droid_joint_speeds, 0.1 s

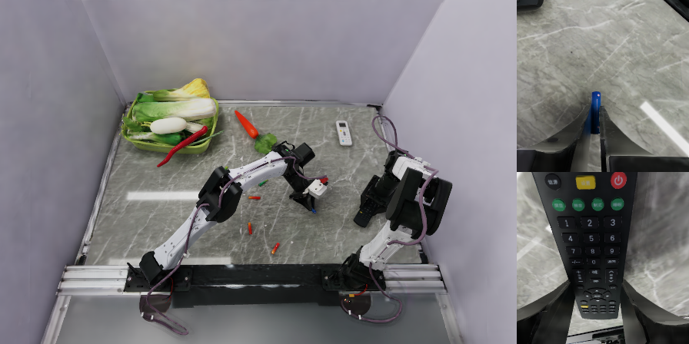R joints -25 102 61 -50 0 14, 244 -407 19, 0 0 -100, -62 -79 0, 48. L joints -52 150 133 -59 59 72, 233 -192 47, -60 -63 -50, -73 68 2, 9. Camera -181 20 953, 52 -3 -85, -1 -100 2

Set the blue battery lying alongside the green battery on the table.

[0.00, 0.00, 0.00, 0.00, 0.00, 0.00, 0.97, -0.03, 0.22, 0.27, -0.10, 0.16, 0.13, 1.00]
